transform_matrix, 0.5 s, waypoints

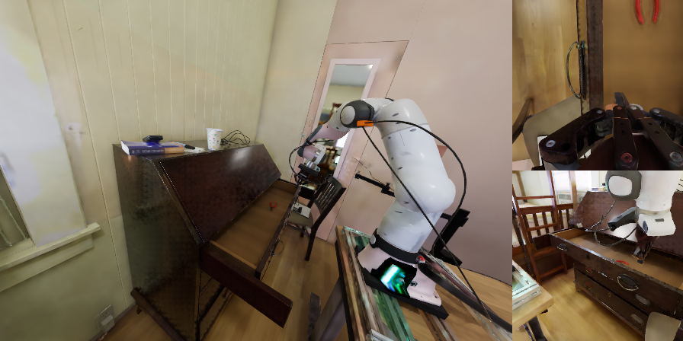R 386 -487 27, 23 13 -96, 97 -6 23, 0. Camera 348 584 438, 32 -89 -32, -91 -39 16
matrix: 0.029 0.972 0.234 0.386 0.990 -0.059 0.126 -0.487 0.136 0.228 -0.964 0.027; gripper: 0.000

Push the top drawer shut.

matrix: 0.042 0.945 0.324 0.328 0.999 -0.050 0.015 -0.524 0.030 0.323 -0.946 0.027
